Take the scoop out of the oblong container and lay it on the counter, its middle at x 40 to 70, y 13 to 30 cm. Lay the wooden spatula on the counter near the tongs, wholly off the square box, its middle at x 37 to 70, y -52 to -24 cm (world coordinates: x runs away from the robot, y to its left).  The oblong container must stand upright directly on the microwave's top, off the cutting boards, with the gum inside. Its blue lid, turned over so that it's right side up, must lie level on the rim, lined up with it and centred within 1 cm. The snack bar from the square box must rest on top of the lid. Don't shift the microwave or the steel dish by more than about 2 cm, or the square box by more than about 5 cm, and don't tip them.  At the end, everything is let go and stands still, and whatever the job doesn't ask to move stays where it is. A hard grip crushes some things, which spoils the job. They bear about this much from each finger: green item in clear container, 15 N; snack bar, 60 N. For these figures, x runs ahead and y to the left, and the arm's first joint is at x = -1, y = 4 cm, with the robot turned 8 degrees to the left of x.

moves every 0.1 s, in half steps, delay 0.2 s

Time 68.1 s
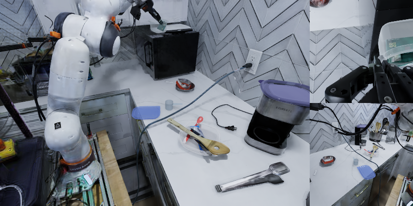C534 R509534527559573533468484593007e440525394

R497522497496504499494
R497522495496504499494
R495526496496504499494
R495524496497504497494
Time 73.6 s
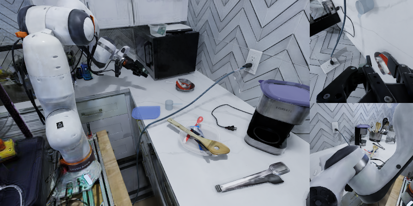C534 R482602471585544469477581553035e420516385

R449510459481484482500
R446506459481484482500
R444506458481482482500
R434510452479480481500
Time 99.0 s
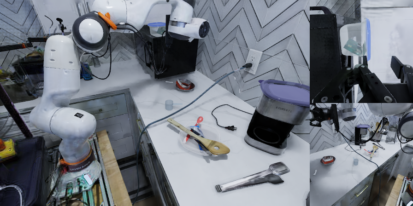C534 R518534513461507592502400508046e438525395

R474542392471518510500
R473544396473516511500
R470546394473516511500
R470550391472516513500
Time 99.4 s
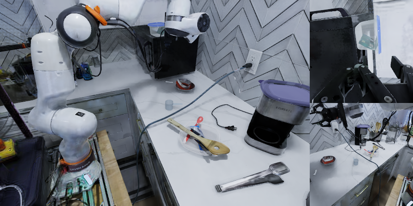C534 R520538501470520593506403523046e433518384

R469550398473516511500
R466550396473516511500
R465554397473514511500
R461552405473512511500
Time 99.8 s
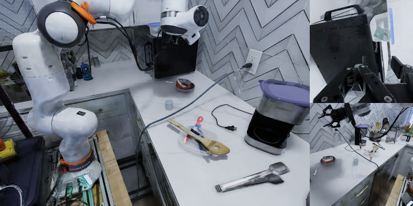C534 R522543487480534592512408537046e429514371

R462554403473512511500
R465558400471514510500
R467556404471514510500
R467558401470514509500
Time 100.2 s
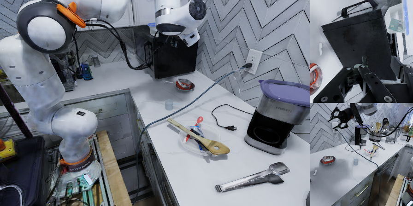C534 R522548475487546588520415548046e426512359

R467560401470514509500
R468560405470512509500
R468562405470512509500
R470566404468514508500
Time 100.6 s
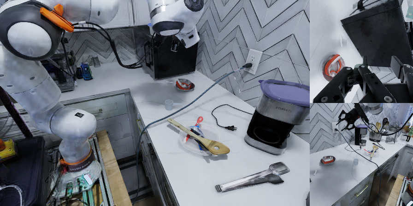C534 R523554461493559581528424558046e422512350

R470566409470514509500
R469568408470514509500
R470572407470514509500
R467572410470512509500
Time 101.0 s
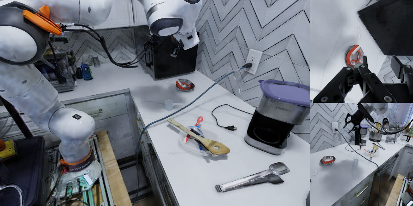C534 R524559449498570571537434565046e418512346

R466576408468510511500
R464578407468510511500
R463578409468510511500
R460582409468510511500
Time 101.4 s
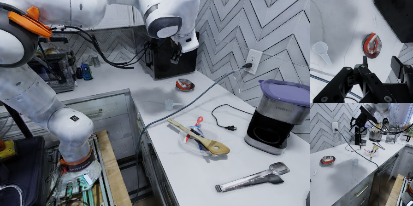C534 R525567437503579561545445570046e415512344

R460582409468510511500
R457584409467510512500
R457586409467510512500
R459588411468510511500
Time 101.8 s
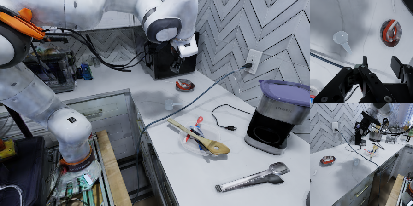C534 R525575425505587548553457573046e412512343

R459588411470510512500
R459570433477504510500
R457570435477504510500
R460574432477506510500
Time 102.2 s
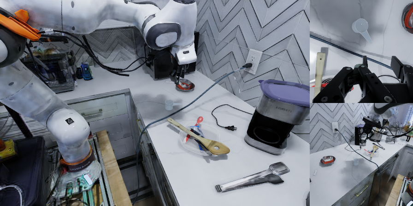C534 R525585413506593536561468573046e410512344

R460584422471508510500
R460572437477504510500
R463574437477504510500
R466578434474506510500
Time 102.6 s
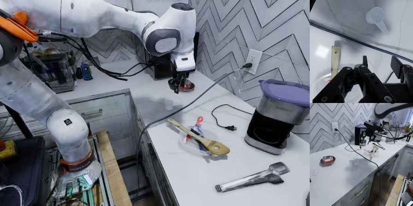C534 R524592404505596526566477571046e409512345

R469584427471508510500
R470574438475504508500
R471570446478504508500
R474562453481502508500
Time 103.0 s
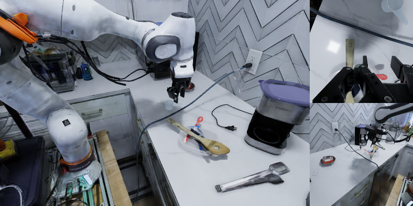C534 R523600396504599516571486569046e409511346

R474558456482502506500
R474552462483500505500
R475548467486500504500
R476542473487498503500
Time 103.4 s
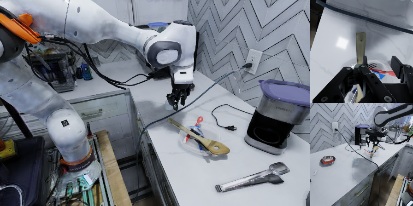C534 R523606390502600509574493567046e410511348

R477540474489498504500
R476538476489496504500
R476538476489496504500
R476538476489496504500
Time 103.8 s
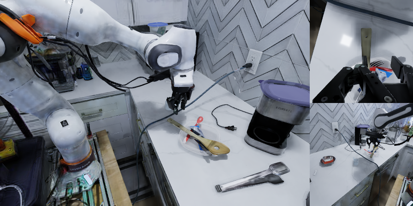C534 R523608387501600505576496565046e411511348

R477534481492496504500
R476530486493494502500
R476526488493494502500
R475524490496494502500
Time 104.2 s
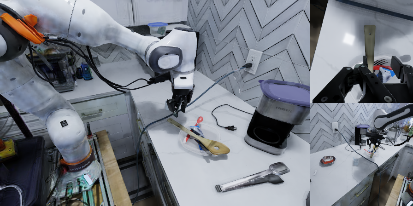C534 R523610385501600503577498564046e412511349

R475522493496494502500
R475522493496494502500
R478518492496494502500
R483510496
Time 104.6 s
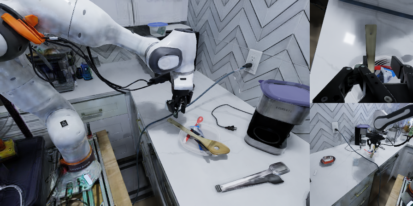C534 R522612385500600502576499565046e412511349

R488502498
R493496499
R497494500
R497494500
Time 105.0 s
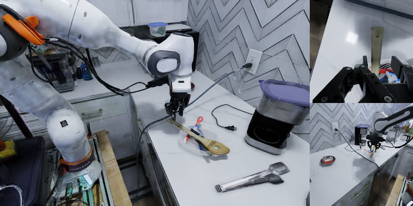C534 R520614384499600500575500566046e411511349

hold
hold
hold
hold
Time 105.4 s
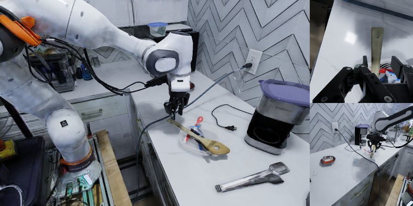C534 R520613384500600501575499566046e410511348

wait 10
R502530501
R499558504
R501568506
R502568504
R505552504
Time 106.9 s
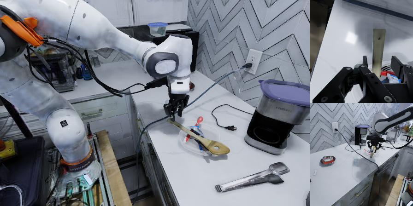C534 R519618384499600500575501567046e412511349

R505538504
R505522504
R505512504
R503506505504502498460
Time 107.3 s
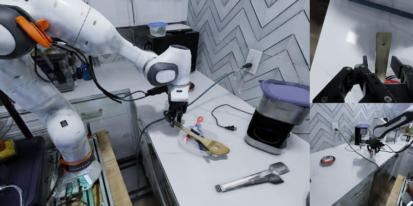C534 R519625384499600498574502567046e415511352

R503502505504502498460
R503502505506502499460
R503502505506502499467
R503502505506502499477
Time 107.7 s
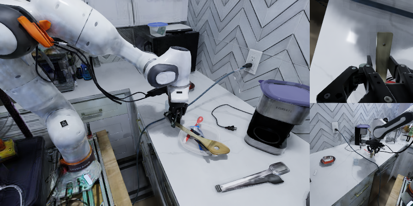C534 R519625384499600498574502567023e415511352

R501502506504500498479
R499490504503500500479
R496476505502500501479
R496450505
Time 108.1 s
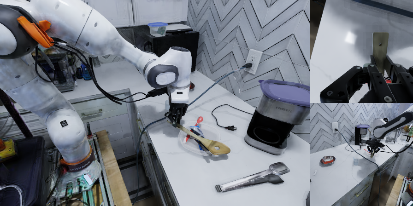C534 R520625384500600500575500566022e415511352

R497424503
R496402502
R493390502
R490412502
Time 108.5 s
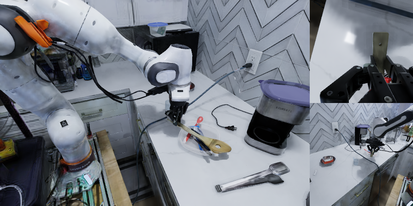C534 R521620385500600501575499566022e413511351

R490440500
R488466498
R490480497
R491484498
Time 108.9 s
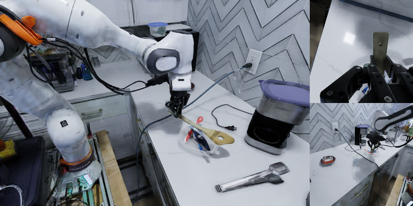C534 R521611385501600502575498566022e410511348

R491484498
R494484498
R498486496
R499492494
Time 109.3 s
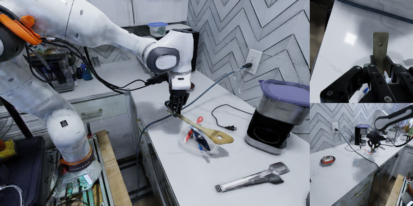C534 R520610385499600501574500567022e410511348

R499496494
hold
hold
hold
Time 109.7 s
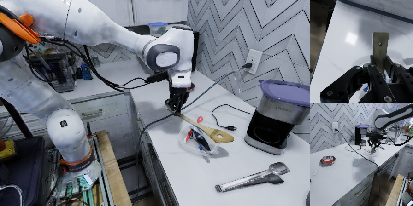C534 R520609385499600501575500567022e410511348

hold
hold
hold
hold
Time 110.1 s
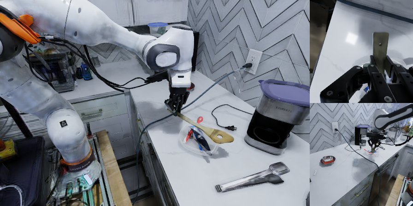C534 R520609385499600501575500566022e409511348

R502504468498502499490
R503504438498506499490
R503506413501510498490
R499506428501508498490
R497506423503506500490
R497506423503504500490
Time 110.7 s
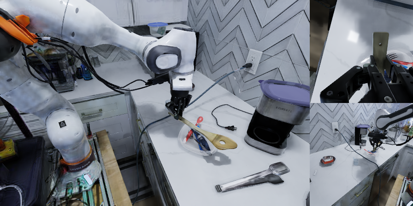C534 R521609375499600500579501562022e408511348

R499508412503504500490
R498508429
R498508426501502498490
R500508423501502498490
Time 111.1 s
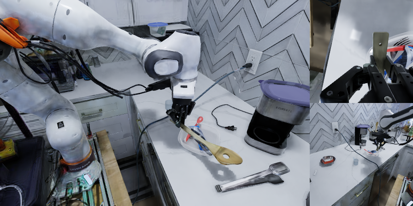C534 R521610364499600500582501557022e407511346

R501508413501504498490
R501508432
R502508427503502497490
R505506424503502497490
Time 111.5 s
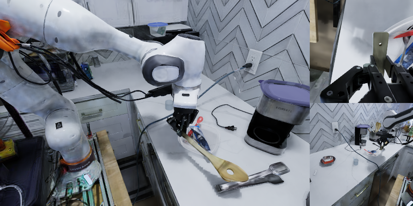C534 R521610352499600500584501554022e406512345

R507506411503504497490
R511506429
R515514427501502496490
R519524425501502496490
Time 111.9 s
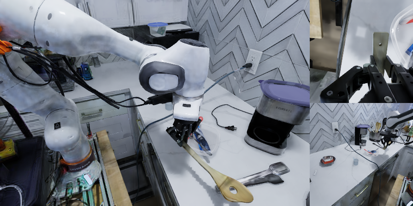C534 R520611341498600501587501550022e405512344

R520526434
R520552447
R520574462497498497490
R520570478
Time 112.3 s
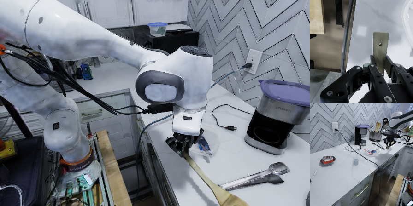C534 R520613332499600502588500547022e406512344

R516576487
R515572491
R512568494
R513562497503496497490
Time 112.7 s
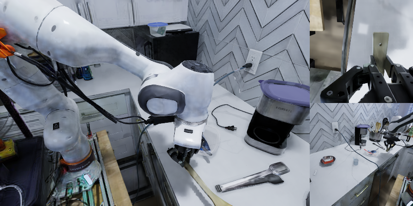C534 R521622330498600499588502547022e411511346

R513546497504496495490
R514538498504496495490
R514534498504498495490
R513532500504498495490
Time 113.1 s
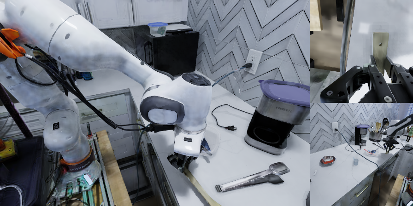C534 R521629329498600499588502547022e415511347

R511530499504498495490
R511530499504496495490
R511530499504496495490
R511528499504496495490
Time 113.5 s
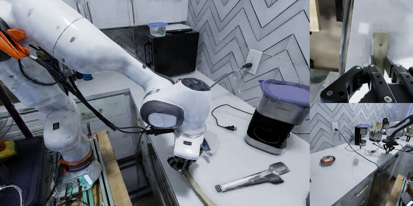C534 R521632329498600499588502547022e416511348

R513524500504496495490
R513520500
R513516500503498497521
R513514500503498497521
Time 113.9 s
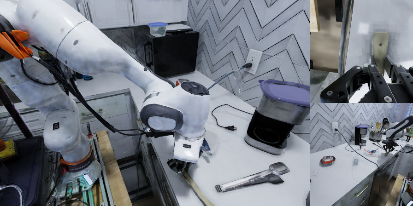C534 R521634329498600499588502547022e418511349

R513512500504498495521
R513510500504498495512
R510510500
R506508502
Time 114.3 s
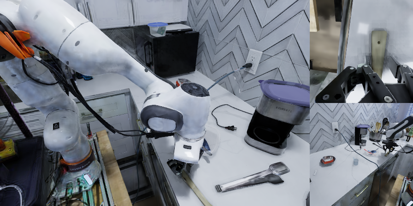C534 R521634329500600500588500548043e419511349

R503506503
hold
hold
hold
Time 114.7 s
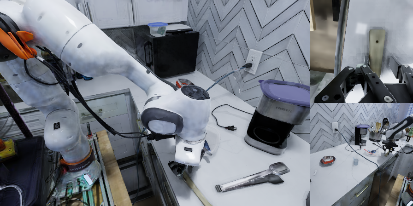C534 R522636329500600500588500548042e419512349

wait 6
R499464502
R499432502
R500402503
R497380503
R502390522492504501515
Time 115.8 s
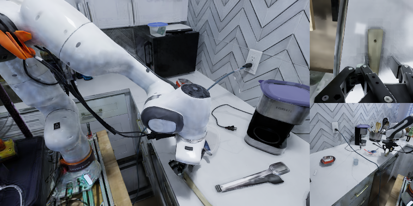C534 R523631330501600502587498549042e417511348

R510408539487510500515
R518442561481514498513
R523468570478516498500
R526486573477516500500
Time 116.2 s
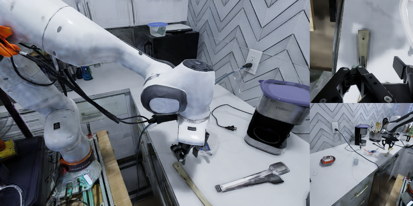C534 R526618336504600501588496548057e411511347

R532494572476516498500
R538498571476518498500
R545500572474518497500
R539500547478514498500
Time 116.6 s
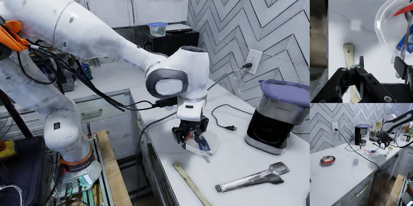C534 R529616350506600494590498543057e412511349

R544502548478514498500
R545502552477516497500
R548500559477516497500
R540500550480514497500
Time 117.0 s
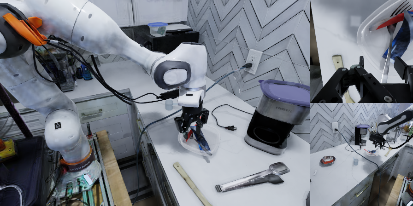C534 R534616360507599487593498538057e417511354

R535500543481512498500
R531498532481512498500
R527496527483512499500
R524494524483510499500
